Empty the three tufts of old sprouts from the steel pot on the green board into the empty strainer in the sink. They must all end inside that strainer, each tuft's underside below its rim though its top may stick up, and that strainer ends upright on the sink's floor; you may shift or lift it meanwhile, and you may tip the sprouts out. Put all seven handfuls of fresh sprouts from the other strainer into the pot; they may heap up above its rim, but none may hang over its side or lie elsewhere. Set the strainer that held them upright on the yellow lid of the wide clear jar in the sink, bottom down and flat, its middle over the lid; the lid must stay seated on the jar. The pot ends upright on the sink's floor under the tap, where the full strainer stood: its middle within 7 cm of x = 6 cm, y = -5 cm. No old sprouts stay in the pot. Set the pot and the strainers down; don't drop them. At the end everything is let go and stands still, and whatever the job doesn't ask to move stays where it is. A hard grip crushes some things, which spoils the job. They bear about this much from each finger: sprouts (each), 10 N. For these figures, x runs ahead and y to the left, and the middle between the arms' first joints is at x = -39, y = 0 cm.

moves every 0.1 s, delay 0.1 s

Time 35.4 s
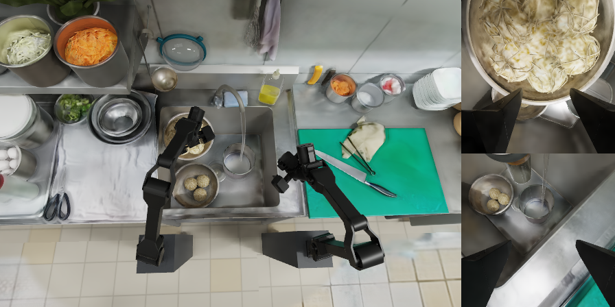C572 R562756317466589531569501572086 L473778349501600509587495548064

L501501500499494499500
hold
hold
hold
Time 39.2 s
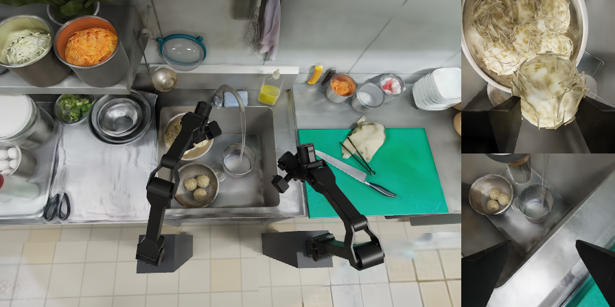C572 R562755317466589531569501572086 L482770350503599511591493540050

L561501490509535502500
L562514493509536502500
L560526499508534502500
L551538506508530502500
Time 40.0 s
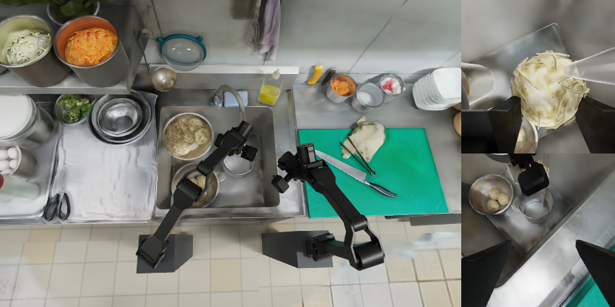C572 R562755317466589531569501572086 L523792349515596523590497456050

L518549505503509500500
L507550503501503500500
L504548503
L501543501
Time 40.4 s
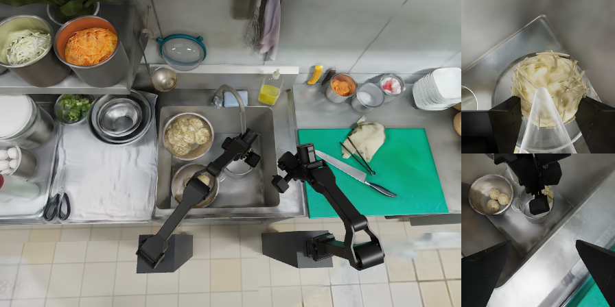C572 R562755317466589531569501572086 L529812350518596523583498445050

L501538501
L500527502
L501519501
L501508501501500500514
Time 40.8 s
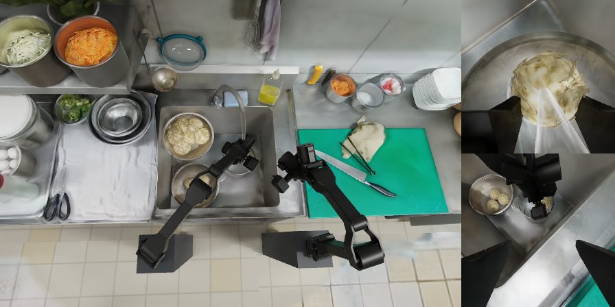C572 R562755317466589531569501572086 L529826350518596523583498445050

L500503501501500500509
hold
hold
hold
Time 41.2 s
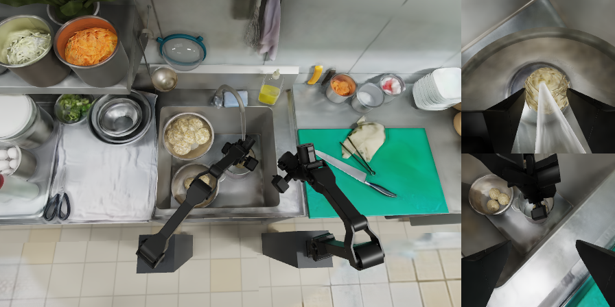C572 R562755317466589531569501572086 L530828350518595524583498445058

hold
hold
hold
hold
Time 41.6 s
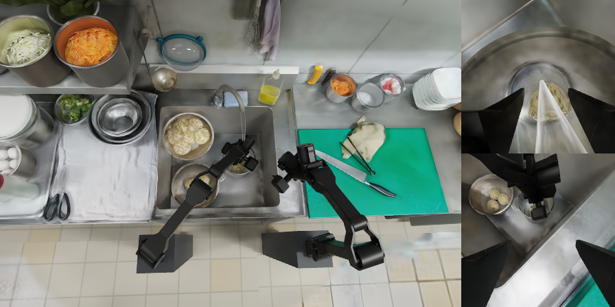C572 R562755317466589531569501572086 L529828350518595524583498445059

L500493500500501500506
L500486499500500500506
L500473499
L500465499
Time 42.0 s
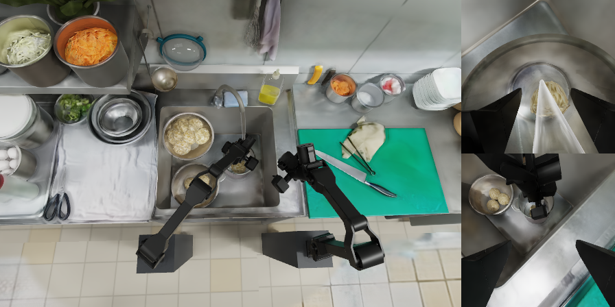C572 R562755317466589531569501572086 L529824350518595524583498444066

L498454500
L498447500500501500500
L487446501501507501500
L477448502502512502500
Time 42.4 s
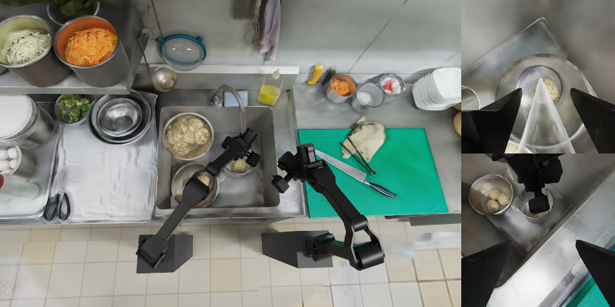C572 R562755317466589531569501572086 L529805350518595524582499443065

L468451502504517503500
L463451504504519503500
L460453505505522504500
L459455506505523504500
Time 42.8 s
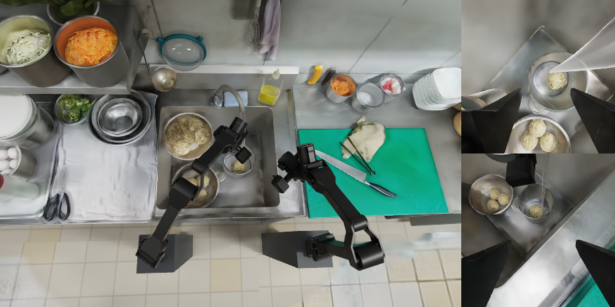C572 R562755317466589531569501572086 L516785352521595523566504425065

L452468509506527504500
L446481512506531505500
L443498516506531505506
L446506517506530505506
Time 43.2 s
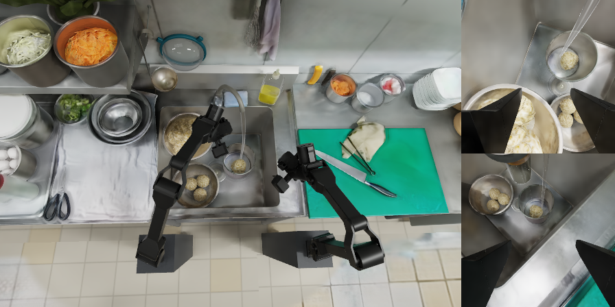C572 R562755317466589531569501572086 L496774357525595521533512406066

L456509513505526504505
L463507512504521503500
L475505508503514502500
L483505506502510501500
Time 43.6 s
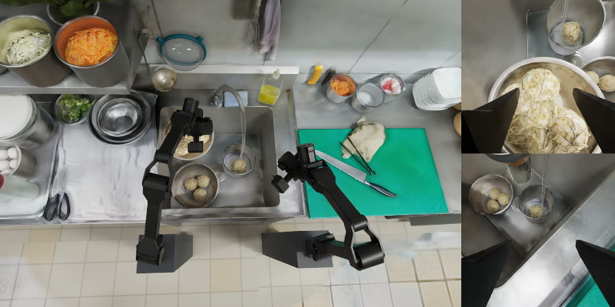C572 R562755317466589531569501572086 L479776362528595517499518402072

L492502503501505501500
L498500501
hold
hold
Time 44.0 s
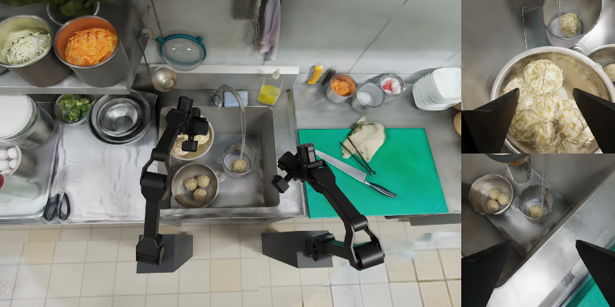C572 R562755317466589531569501572086 L476777363528595516492519402072

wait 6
L502507501
L504514503
L506524503
L509530503
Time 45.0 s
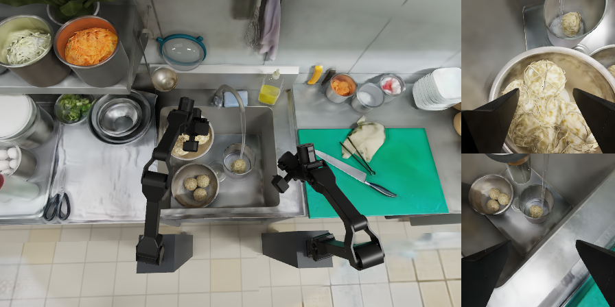C572 R562755317466589531569501572086 L477781363528594517492520402072

L510530504500500500495
L509528505500500500495
L507521505500500500495
L506517504500500500495
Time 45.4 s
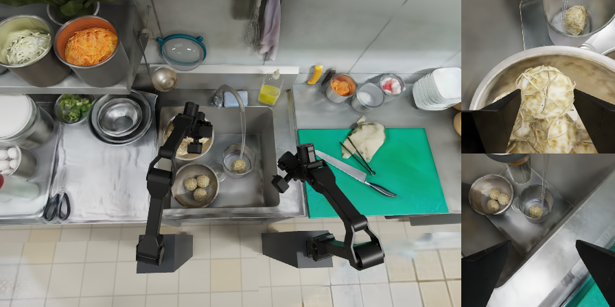C572 R562755317466589531569501572086 L480792365528595517492519402066

L504508501500500500495
L501503500500500500495
L500502499499500500495
L500500500500500500495
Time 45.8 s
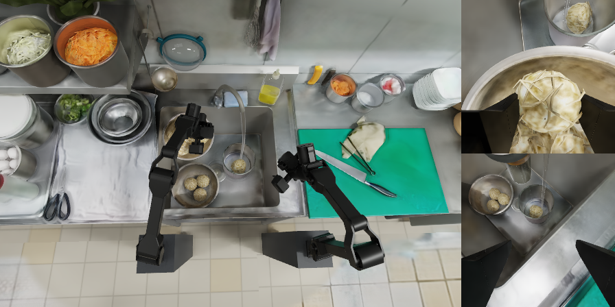C572 R562755317466589531569501572086 L481795366528595517493520402056

L501500500500500500495
L500501499500500500495
L500500500500500500495
L500500499500500500495
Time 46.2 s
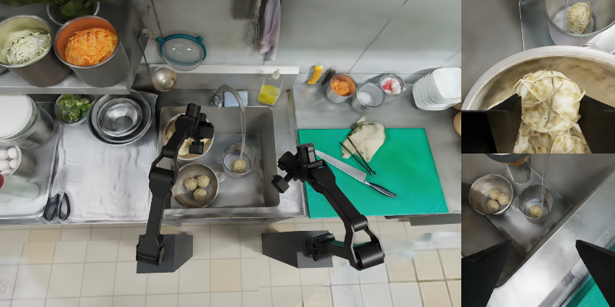C572 R562755317466589531569501572086 L481795366528594517493520402052

L498493499500500500495
L497486498500500500509
L496473496
L494463496
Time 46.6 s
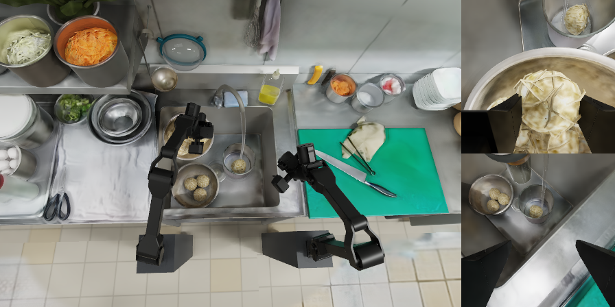C572 R562755317466589531569501572086 L481792365528595516493519402051

L495455497
L498454498
L499461500
L500471500
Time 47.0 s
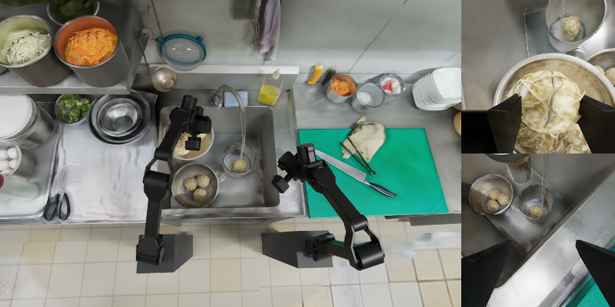C572 R562755317466589531569501572086 L479775364528595517493519402052

L500485500
L500495500
hold
hold
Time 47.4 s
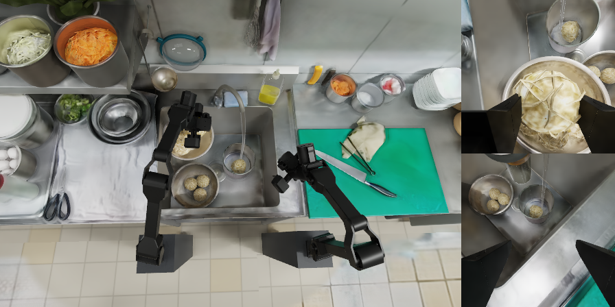C572 R562755317466589531569501572086 L479770364528595517493519402052

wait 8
L506500496500499500500
L513500492500497500500
L524500484499495500500
L532500479499494500500
L542501473499492501500
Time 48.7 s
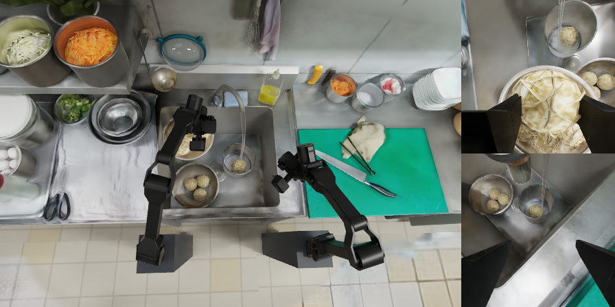C572 R562755317466589531569501572086 L486770360527595518497519402052

L550501470500490501500
L554514475499489501500
L554525483499489500500
L547539496500490500500
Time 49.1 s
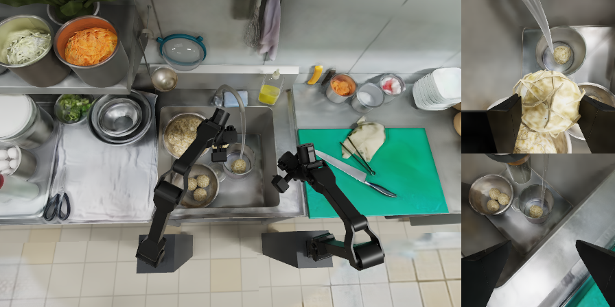C572 R562755317466589531569501572086 L506773350523595521509519402052

L541546504500491501500
L536550509500492501500
L535550508500493500500
L526550506500495500500
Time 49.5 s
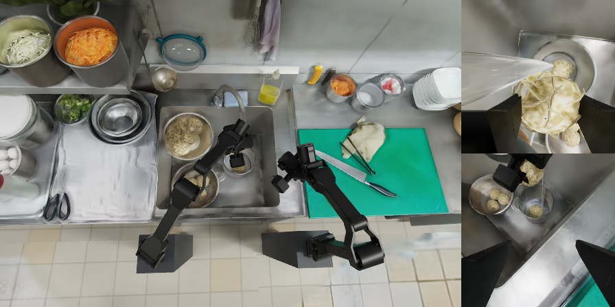C572 R562755317466589531569501572086 L522792351519595523521519404052

L516548505500497500500
L506548503
L501548502
L501542501
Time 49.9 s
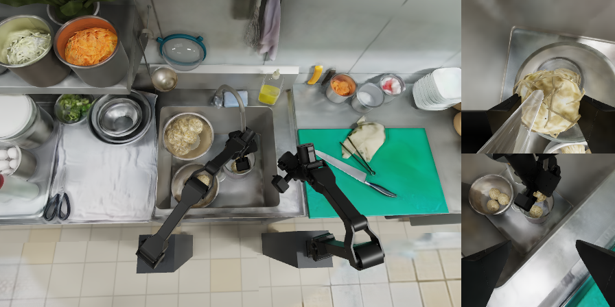C572 R562755317466589531569501572086 L527812352518596524524519405052

L502536501
L501526501
L501519501
L500509501500500500514
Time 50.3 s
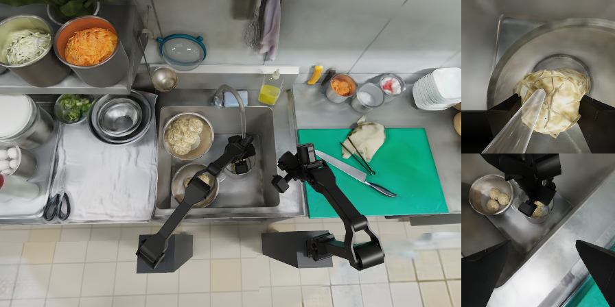C572 R562755317466589531569501572086 L527825352518596524524519405052

L500503500500500500509
hold
hold
hold
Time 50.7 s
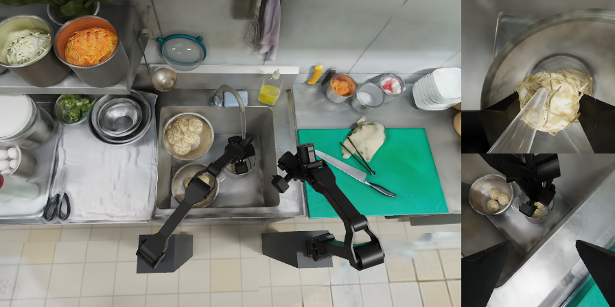C572 R562755317466589531569501572086 L527826352518595524524519405059

hold
hold
hold
hold
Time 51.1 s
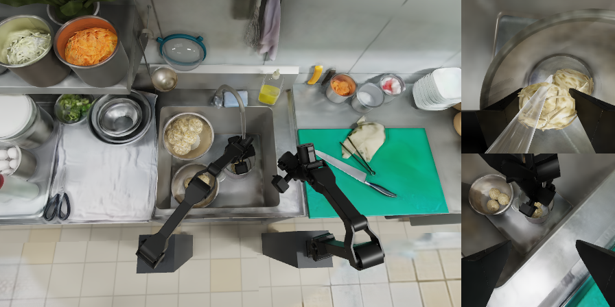C572 R562755317466589531569501572086 L527826352518595524524519405061

hold
hold
hold
hold
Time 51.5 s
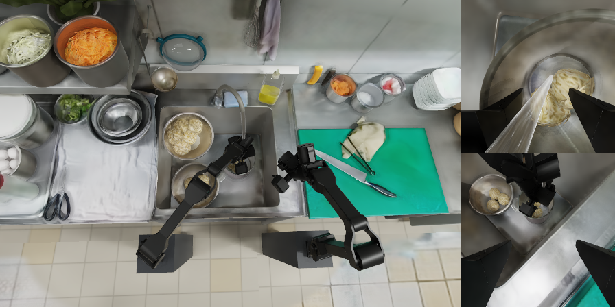C572 R562755317466589531569501572086 L527826352518596524524519405061

L501493500
L500485501
L499474499
L499465499
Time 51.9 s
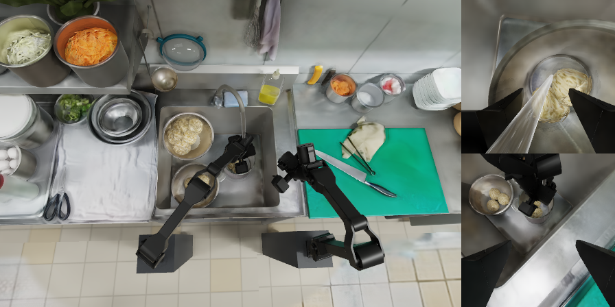C572 R562755317466589531569501572086 L527822352518596524524519405061

L494455499500499500500
L492447500501498499500
L481446501501495499500
L470449502501493499500
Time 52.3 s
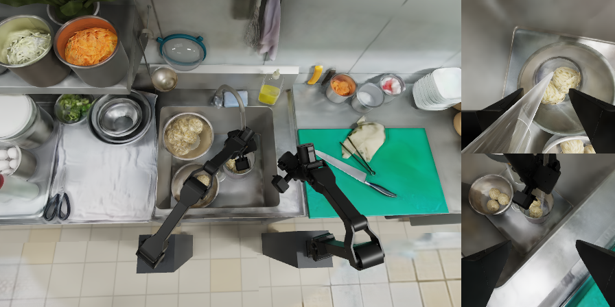C572 R562755317466589531569501572086 L525804352518595525526520405061

L463450502502492499505
L462451503502492499505
L457458507502490499505
L452464512502489499500
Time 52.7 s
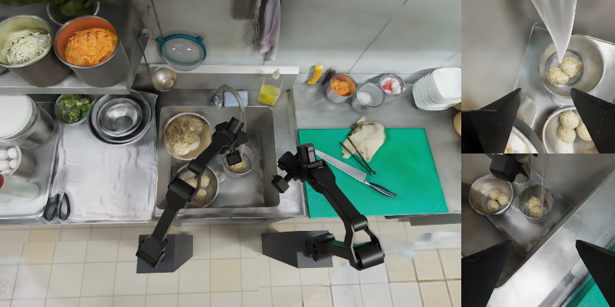C572 R562755317466589531569501572086 L511783353516594529536522409066

L445479518503487499500
L443490522503487498500
L444500524503487498505
L447503524503488498505
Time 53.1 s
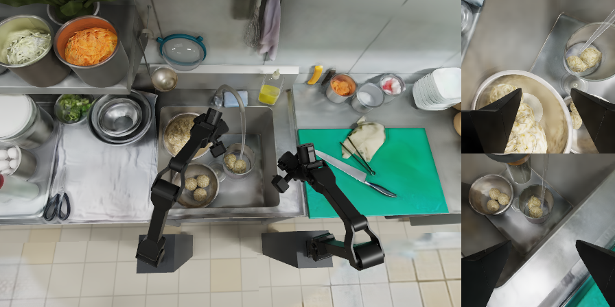C572 R562755317466589531569501572086 L490776361512593535552524418067

L456503521503490499500
L463503517502491499500
L475502512501494499500
L482502508500496499500
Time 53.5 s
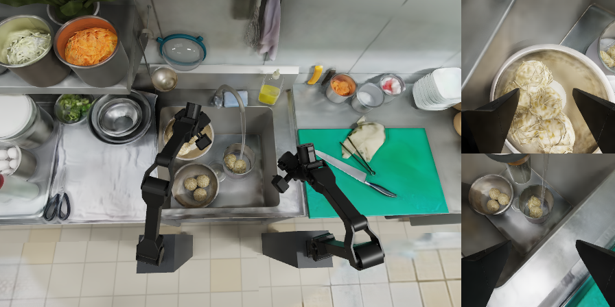C572 R562755317466589531569501572086 L473777368508591540563526427071

L491500505
L498501501
hold
hold
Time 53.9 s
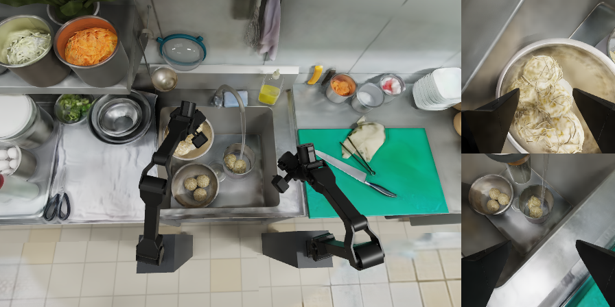C572 R562755317466589531569501572086 L470777370508591540565526429071

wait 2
L500505502
L501511504
L502519507
L502523510
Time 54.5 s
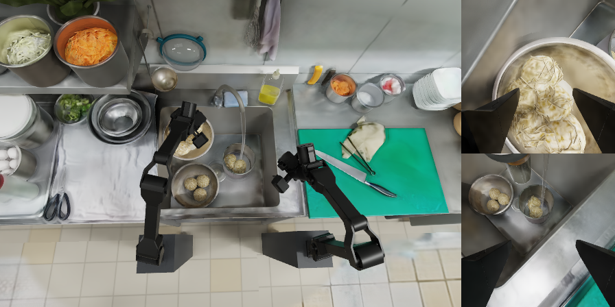C572 R562755317466589531569501572086 L470780371508591540565526429071

L501524511
L502523511
L502521511501500500495
L503520511501500500495
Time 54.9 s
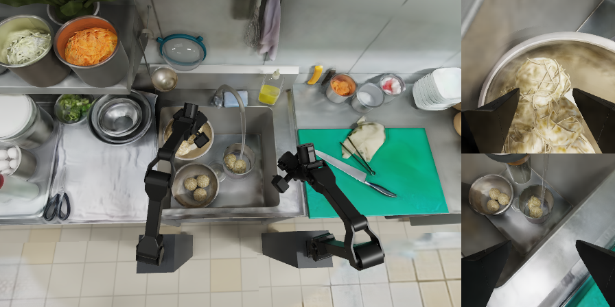C572 R562755317466589531569501572086 L471790375508591540565526429069

L501516508500500500495
L502514505500500500495
L501508503500500500495
L501502502500500500495
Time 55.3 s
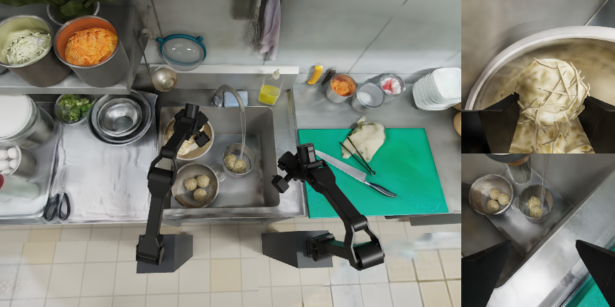C572 R562755317466589531569501572086 L471796377508591541565526429059

L499500501500500500495
L499500500500500500495
L500500500500500501495
L501500499500500500495
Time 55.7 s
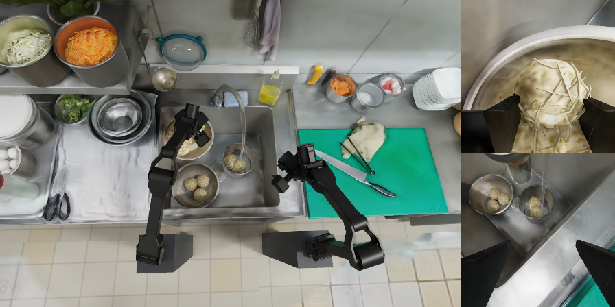C572 R562755317466589531569501572086 L471796378508591541565526429054

L500500500500500500495
L499500500500500500495
L500493497500500500495
L498486495500500500509
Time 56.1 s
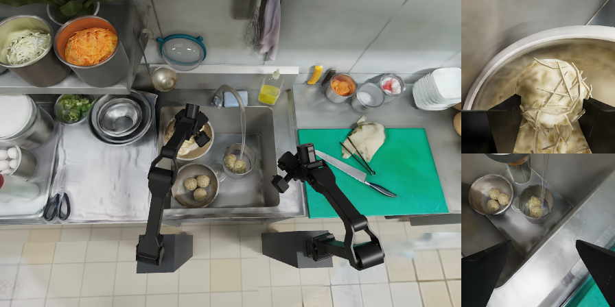C572 R562755317466589531569501572086 L471796377508591540565526429052

L498472493
L498462492
L498455494
L499453497
